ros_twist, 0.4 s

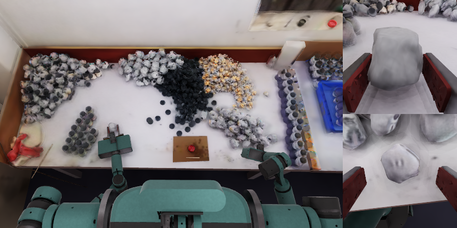R 279 -342 56, 28 9 -96, -21 -96 -16, 61. L 420 323 28, 94 24 -25, 24 -97 -1, 41. Camera 9 14 1166, 40 2 -92, 1 -100 -1

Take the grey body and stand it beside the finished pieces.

right_twist: {linear: {x: 0.015, y: 0.010, z: -0.054}, angular: {x: 0.00, y: 0.00, z: 0.00}}
right_gripper: {position: 0.062}
left_twist: {linear: {x: -0.001, y: -0.002, z: -0.023}, angular: {x: -0.03, y: 0.09, z: 0.00}}
left_gripper: {position: 0.000}
